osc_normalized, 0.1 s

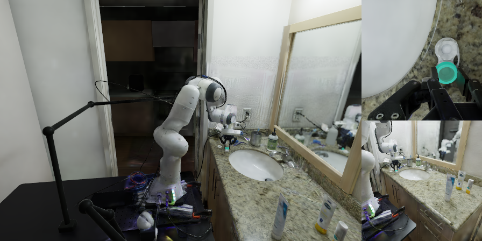R 479 381 24, 0 0 -100, -94 34 0, 30. Camera -60 -880 704, 13 94 -33, 99 -13 0

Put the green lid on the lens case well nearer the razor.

[0.000, 0.000, 0.000, 0.000, 0.000, 0.000, 1.00]
